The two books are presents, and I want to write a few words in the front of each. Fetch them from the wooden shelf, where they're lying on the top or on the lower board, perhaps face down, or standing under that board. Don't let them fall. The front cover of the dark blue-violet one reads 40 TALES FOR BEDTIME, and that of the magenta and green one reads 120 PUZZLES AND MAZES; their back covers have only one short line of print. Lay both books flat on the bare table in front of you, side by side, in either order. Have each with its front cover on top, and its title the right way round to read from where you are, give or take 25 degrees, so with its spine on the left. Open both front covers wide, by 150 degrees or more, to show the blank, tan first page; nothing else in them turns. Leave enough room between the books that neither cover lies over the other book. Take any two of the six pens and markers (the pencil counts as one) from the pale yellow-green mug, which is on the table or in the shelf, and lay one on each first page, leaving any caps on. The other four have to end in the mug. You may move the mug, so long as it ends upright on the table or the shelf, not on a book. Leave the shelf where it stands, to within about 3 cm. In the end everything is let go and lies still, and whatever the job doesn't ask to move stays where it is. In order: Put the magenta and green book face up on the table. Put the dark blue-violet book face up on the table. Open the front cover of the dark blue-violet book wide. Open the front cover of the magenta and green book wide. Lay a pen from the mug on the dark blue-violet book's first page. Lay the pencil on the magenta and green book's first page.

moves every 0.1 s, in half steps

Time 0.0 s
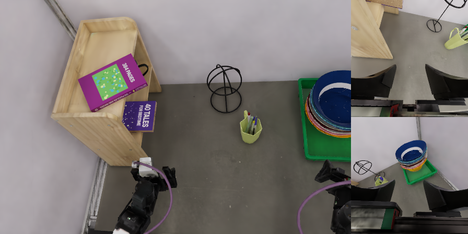C560 R590720318536514592587531461086 L445750330510536593598481496086

L501480504504498507478
L504460507506498514478
L505418516513494527484
L506376527520490537500
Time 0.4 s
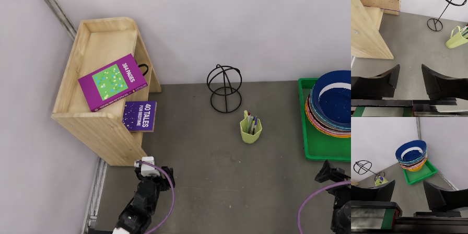C560 R590720318536514592587531461086 L447747330509536593599488496065

L504344535525484547500
L494342534523480555500
L484346531519474562500
L478350531517472566500
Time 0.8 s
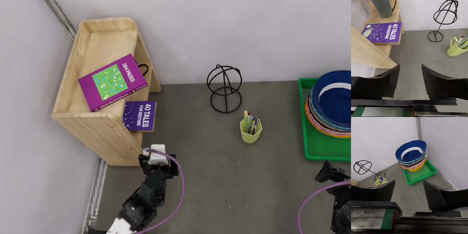C560 R590720318536514592587531461086 L451724337498526597599510499065

L471354533514468571500
L467352534511466574500
L462354541508464578500
L459358544503464578500
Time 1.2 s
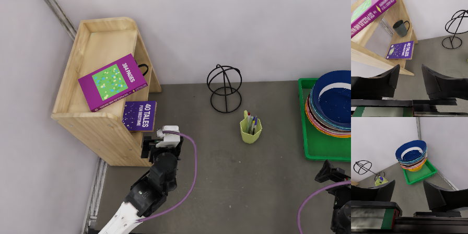C560 R590720318536514592587531461086 L450703345480516597591541512065

L454372547499464579500
L449378549494462580500
L446384553490460579500
L443382558490458574500
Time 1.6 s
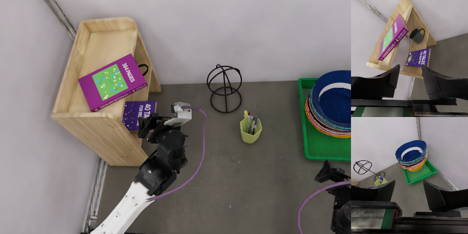C560 R590720318536514592587531461086 L447687354462508592567571521065

L447392549491462564500
L455402538490466553500
L466428515493476536500
L475446501498484520500
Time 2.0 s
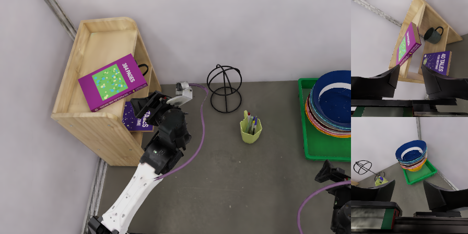C560 R590720318536514592587531461086 L443677362450502586543587523065

L482466490501490509500
L485472489503492503500
L486476490504494499500
L488478492505494497500
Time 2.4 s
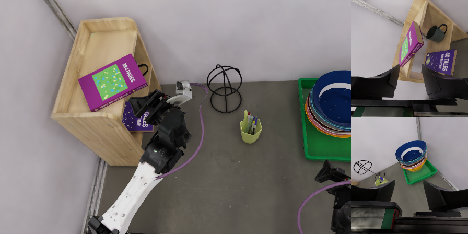C560 R590720318536514592587531461086 L442675362448501585540589523065

L490478493507494498500
L491484495505496497500
L494492498
L498498499
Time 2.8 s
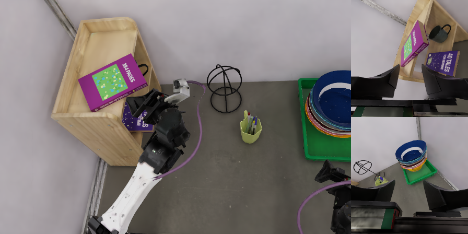C560 R590720318536514592587531461086 L440673361446499584540588526065

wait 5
L502504501
hold
hold
hold
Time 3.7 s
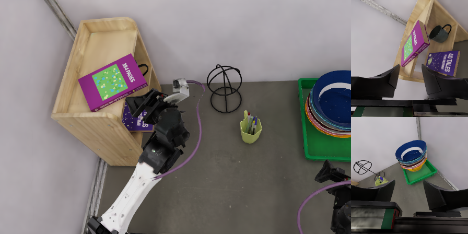C560 R590720318536514592587531461086 L440673361446499584540588526065

L498506508495498511500
L495510515489494522500
L493516523486490533500
L491524529481486540500
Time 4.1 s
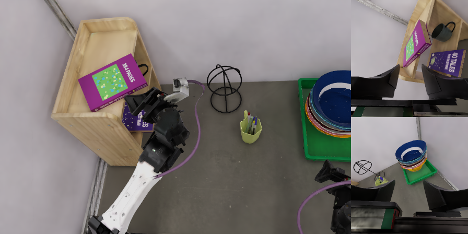C560 R590720318536514592587531461086 L439672361445498583535590525065

L492530533478484544500
L491526531478482544500
L487520529479482542500
L485516527479480540500
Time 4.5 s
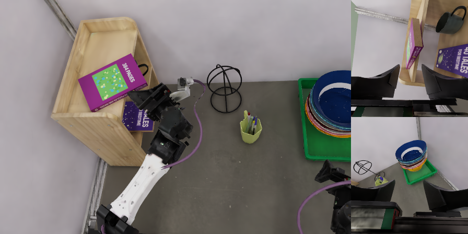C560 R590720318536514592587531461086 L438676367439495579511598515065

L481514534484482533500
L478514539485484527500
L476512543490486518500
L478506539496490511500
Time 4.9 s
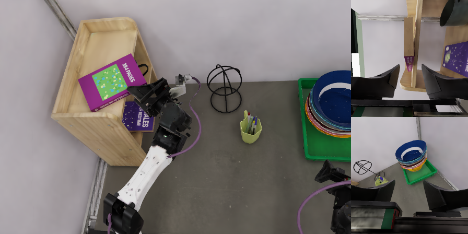C560 R590720318536514592587531461086 L435679372433493574497600507065

L483494535501494504500
L489490522
L492488519504498501500
L496496520
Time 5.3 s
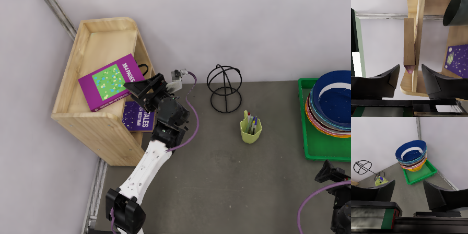C560 R590720318536514592587531461086 L432678375431492572496600507065

L496502526
L494504527501498504500
L494502527
L495500524
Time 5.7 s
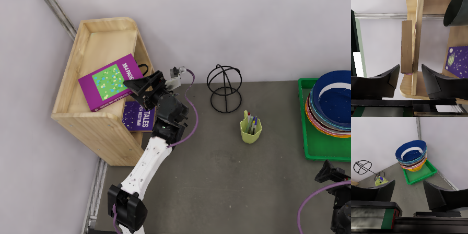C560 R590720318536514592587531461086 L431679378429492570494600506065

L499498518
L500494513
L503494511
L503496511
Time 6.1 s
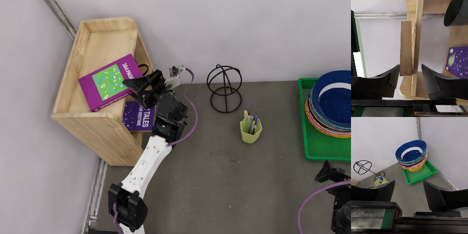C560 R590720318536514592587531461086 L430679378429492570494600506065

L503496511
L503496511
L503496509
L502498507
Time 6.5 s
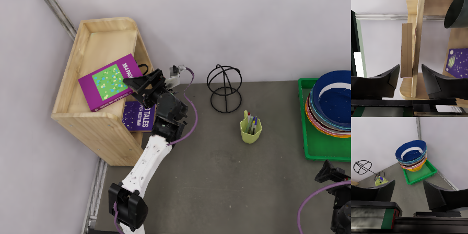C560 R590720318536514592587531461086 L431678379430491571494600507065

L501498502
hold
hold
hold
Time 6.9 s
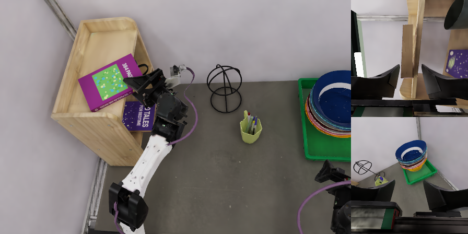C560 R590720318536514592587531461086 L431678380430490571494600508065

hold
L500500500500500500460
L500500500500498500460
L500500500500498500460
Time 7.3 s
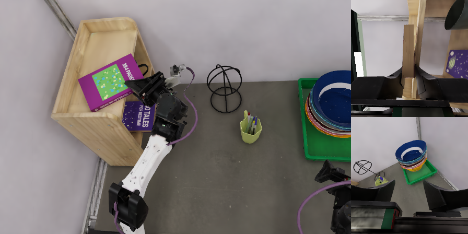C560 R590720318536514592587531461086 L431678380430490571494599508026

L500504500498498499474
L500504500498500499475
L500504500498500499476
L500504500498500499476
L501494496
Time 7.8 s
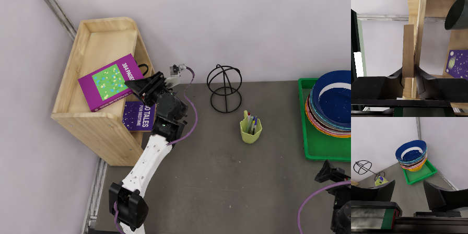C560 R590720318536514592587531461086 L431678380430490571494599508026

L504484495
L506476494
L507466490
L507468490
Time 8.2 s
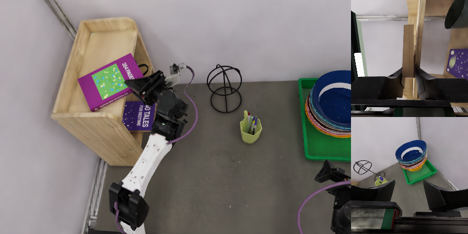C560 R590720318536514592587531461086 L431677380429492570494600506026

L505470489
L503474490
L503478490
L503478490506502500490
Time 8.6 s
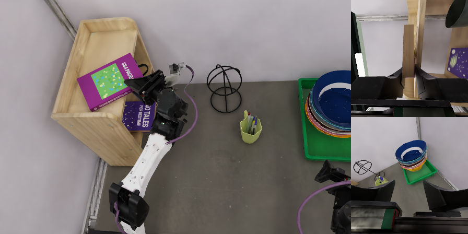C560 R590720318536514592587531461086 L431676380429492570493600504026

L503476490507502498490
L503476490507502498490
L503478490507502498490
L504482493
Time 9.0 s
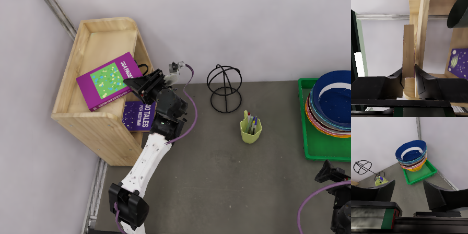C560 R590721318536514592587531461086 L431675380429491570494600506026

L504488495
L502490494
L499492496
L497494497
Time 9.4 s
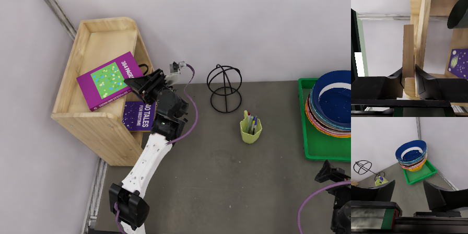C560 R590721318536514592587531461086 L432674379429491570494600507026

L497494497
L497494497
L499496498
L499496498
L499496498
L499496498
L499496498
L499496498
L499496498
L521494494500510500490
L545492491500520500490
L584490486498536499490
L613496487496550499490
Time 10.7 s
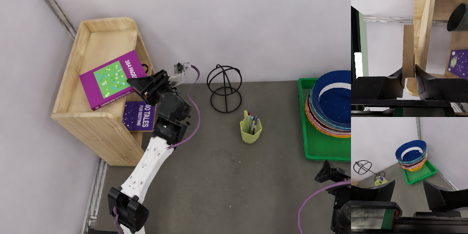C560 R590721318536514592587531461086 L438670376435490576496599510026

L632512486491558501490
L640528488487562502490
L641542485482562503490
L642550479481562500490
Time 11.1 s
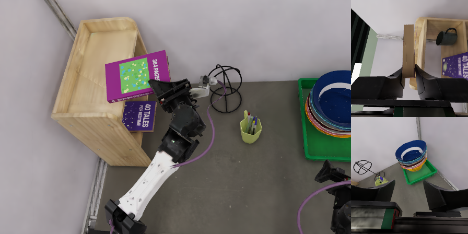C560 R590721318536514592587531461086 L458667371461491592501600510026

L634568472478562491490
L624580465474562482490
L596600467468552469490
L571616467460544459490
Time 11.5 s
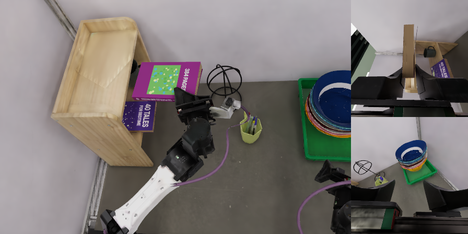C560 R590721318536514592587531461086 L476673364492502600511599499026

L546630472455532450490
L531642474449522447490
L523642474446514444490
L521636473444508443490
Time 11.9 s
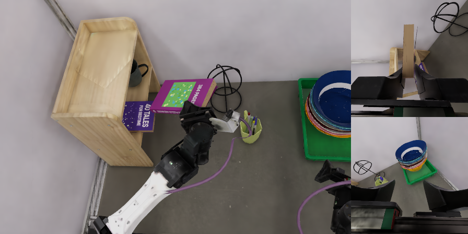C560 R590721318536514592587531461086 L482688360512524597532591474026

L514624475443500441490
L510612476445494439490
L502596480446484437490
L498578485450478437490
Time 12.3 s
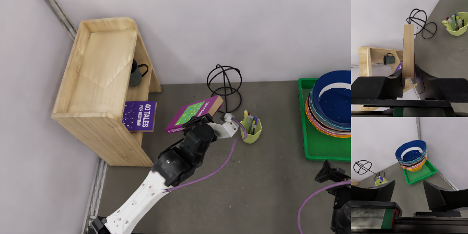C560 R590721318536514592587531461086 L485704355523546586552569449026

R485500500497490489500 L500564487453472435490
R471500499494480479500 L505556491452468437490
R454498500494468467500 L506552494454464438490
R442496499492458458500 L509554497452462439490
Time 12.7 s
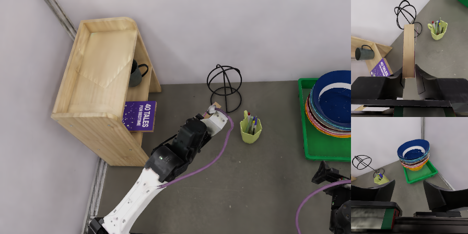C560 R587722319530515594592523467086 L485710350531557577572538443026

R436494497494454452500 L513564500453460442490
R434492498494452450500 L515568500453460442490
R434492498499452448500 L518566503458458439490
R434494498501452448500 L520568504461458438490
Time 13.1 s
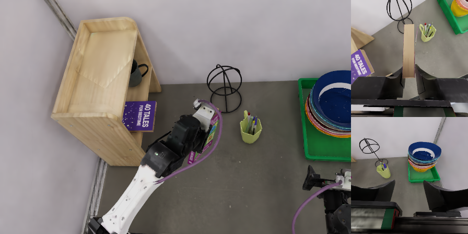C560 R577722318512513598599502488086 L486717347536564568586505449026

R434494497504452447500 L519562506466458433490
R432488498508452446500 L520536508474460427490
R432482498512452447500 L523510515485460420490
R432478498518452447500 L525494520490462417490
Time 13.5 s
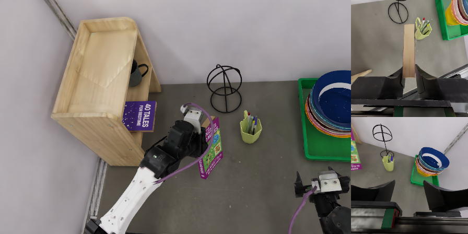C560 R568724317492514599597478511086 L487727343543564563590474465026

R434476498522452450500 L528490523488466415490
R432476498523452451500 L532492525487470414490
R432472498527452452500 L534494525485476414490
R428470497531450453500 L534492525485480412490
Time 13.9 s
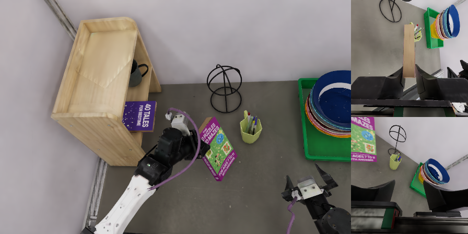C560 R559724317474512596585456529086 L489729342555554564579443480025

R427472499533450454500 L533484523486486410490
R427474499535450454500 L533474521486490408490
R425476498537450455500 L531464520488496409490
R423476497538450457500 L533458516489500407490
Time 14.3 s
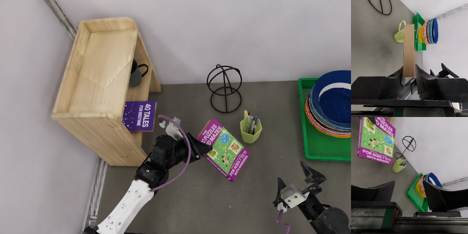C560 R550725316455510589565436540086 L492733342568539562555417492025

R424474495542450459500 L529454513488506409490
R425472494543450461500 L526454510486510408490
R427472492544454465500 L522460511484512416490
R430470491545456470500 L518472510482514423490
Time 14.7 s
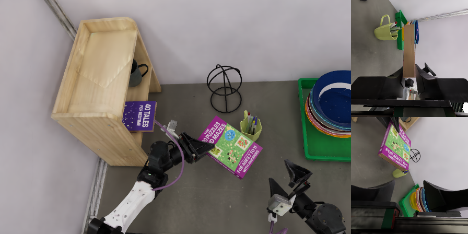C560 R541725316439508579543420542086 L496730342580516558522402498025

R449470490536466480500 L510478509486510443490
R469470493526478489500 L504476507493506460490
R483470493520488496500 L497478510499500475490
R489474495515492498500 L495486511499498483490
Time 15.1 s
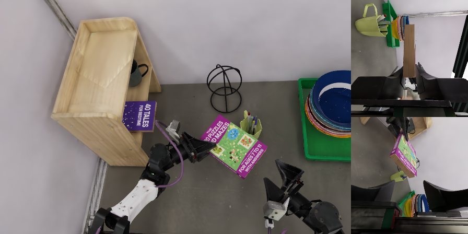C560 R537724316431506573533414538086 L498726341585504553506400499025

R493478496513494500500 L493500515495494488490
R494482494510496501500 L491510516494494492490
R495486494508496502500 L493512517494492492490
R497492497 L493512515495494494490
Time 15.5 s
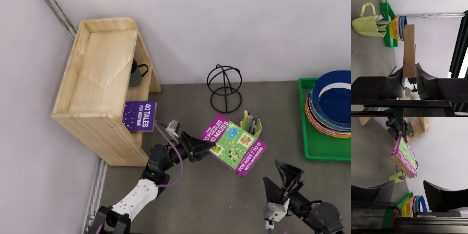C560 R536723316430503571532412535086 L497726342585503553502400502025

R496498499 L497506510
L498494506
L499490504
L499494504
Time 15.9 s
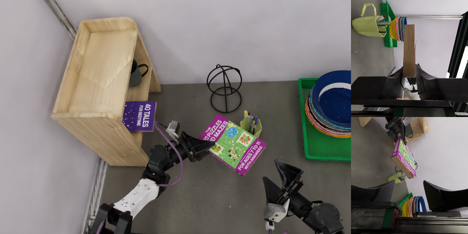C560 R536722316430502571532412535086 L497727342584501554500400502025

hold
hold
hold
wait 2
R492504506507502490500
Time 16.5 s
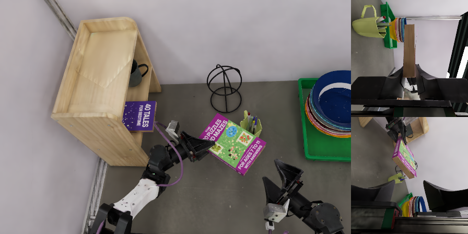C560 R535722316429502571532412535086 L497727343584501554500400502025

R486506512517502480500
R480508519527502473500
R482508526533506468500
R485508529536508465500
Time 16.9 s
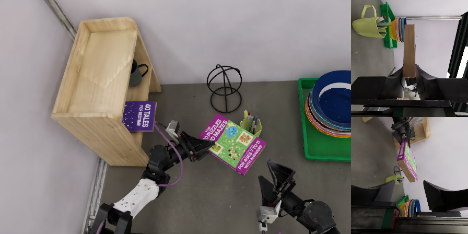C560 R532724316428504569522407529086 L497727343584501554500400502025

R485496527540508466500
R487490529539508470500
R486490531535508475500
R484486533531506480500
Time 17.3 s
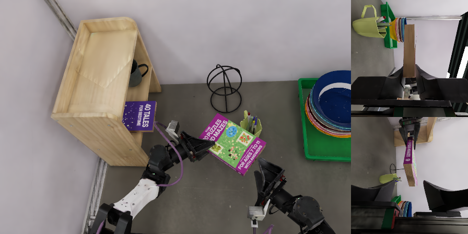C560 R527728321428507570506401516086 L497727343584501554500400502025

R481486534528506484500
R479482535522506490500
R477476535518506495500
R481468534516506501500
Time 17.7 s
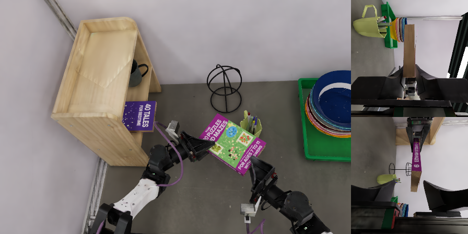C560 R523733325429510570498401512086 L497727343584502554501400502025

R489456528516506503500
R492448527517506505500
R490448524515504505500
R489454524513504506500
